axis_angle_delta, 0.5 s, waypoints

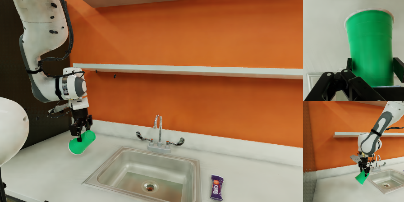R 497 165 243, 11 -5 -99, 99 8 11, 67. Camera -100 -353 560, 95 27 -16, 28 -96 4

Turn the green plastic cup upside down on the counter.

position: -0.3 0.0 -0.3; rotation: 0.10 0.97 0.22 0.3; gripper: 6.7
